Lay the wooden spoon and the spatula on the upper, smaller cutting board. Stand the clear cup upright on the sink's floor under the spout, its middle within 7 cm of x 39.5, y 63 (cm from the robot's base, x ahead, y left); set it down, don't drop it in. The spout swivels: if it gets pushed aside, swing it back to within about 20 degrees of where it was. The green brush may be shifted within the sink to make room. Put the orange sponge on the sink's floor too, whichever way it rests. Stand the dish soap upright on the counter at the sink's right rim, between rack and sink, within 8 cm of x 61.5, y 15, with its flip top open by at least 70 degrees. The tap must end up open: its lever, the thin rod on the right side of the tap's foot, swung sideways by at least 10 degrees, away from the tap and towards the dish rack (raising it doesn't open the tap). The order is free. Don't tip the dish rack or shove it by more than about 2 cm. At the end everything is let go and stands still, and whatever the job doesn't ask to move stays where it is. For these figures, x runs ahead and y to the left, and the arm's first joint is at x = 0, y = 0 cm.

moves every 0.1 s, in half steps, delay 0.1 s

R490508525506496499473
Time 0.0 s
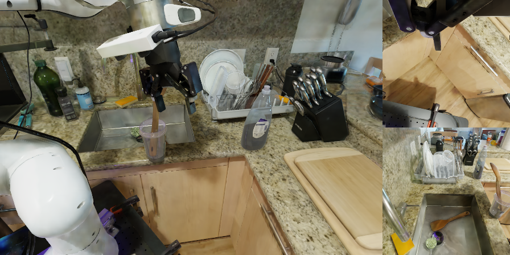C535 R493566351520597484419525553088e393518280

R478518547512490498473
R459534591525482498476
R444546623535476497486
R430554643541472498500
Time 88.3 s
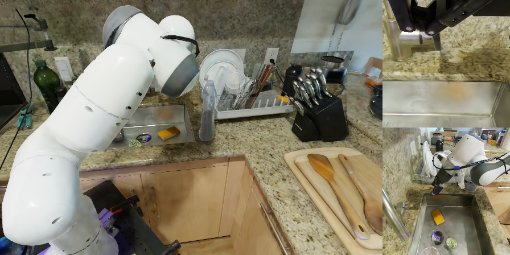C535 R465622507491582556402502483088e479534362

R477488478
R480488489
R483486493503500505500
R486484496503500505500
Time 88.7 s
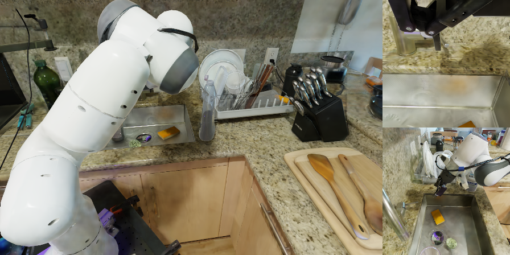C535 R464622503491583555402501482088e479531360

R491486494
R495488495
R499494496
hold
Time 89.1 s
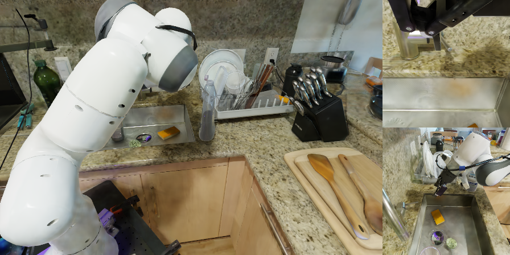C535 R462620503490582556401500483088e478530359

hold
hold
hold
R499500504
R499500504
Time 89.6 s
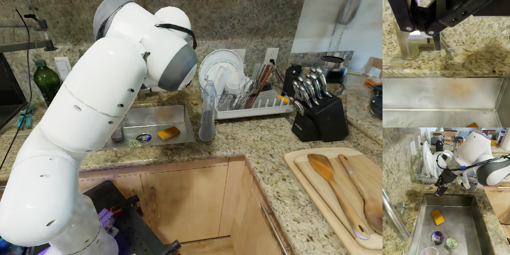C535 R462620502490582556402500483088e478529358

R499500504
R499500504
R499500504
R499500504
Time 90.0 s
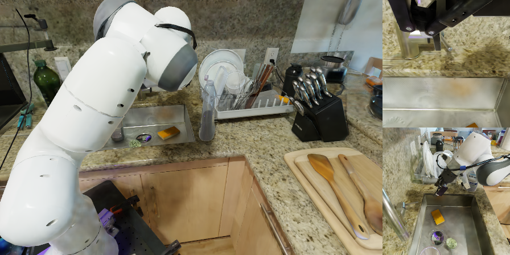C535 R462620502490582556402500482088e478529358

R499500504
R499500504
R499500504
R499500504
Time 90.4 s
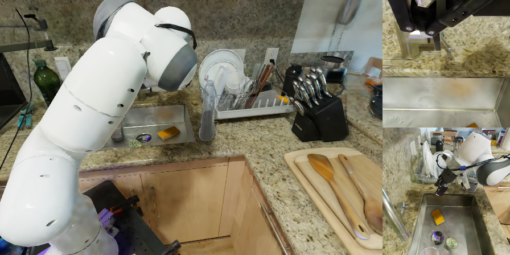C535 R462620502490582556402500482088e478529358

R499500504
R499500504
R499500504
hold
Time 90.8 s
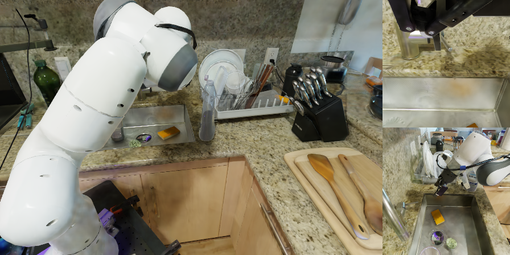C535 R462620502490582556402500482088e478529358

hold
hold
hold
hold
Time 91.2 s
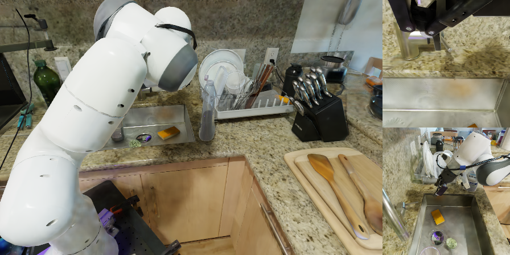C535 R462620503490582556402500482088e478529358

done
